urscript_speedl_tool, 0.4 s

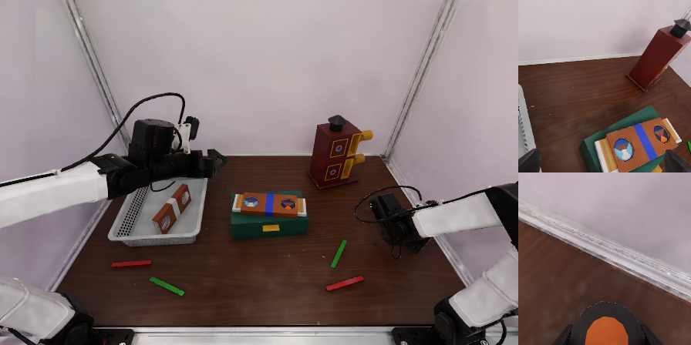R 473 611 461, 72 53 44, 51 1 -86, 47. L -134 393 531, 52 42 75, 86 -29 -43, 94. Camera 659, 0 63 77, 100 0 0

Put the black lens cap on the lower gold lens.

speedl(in_tool([0.000, -0.053, -0.047, -0.01, -0.72, 0.15]), a=5) # right
rq_move(136) # right
speedl(in_tool([0.000, 0.000, 0.000, 0.00, 0.00, 0.00]), a=5) # left
rq_move(0) # left
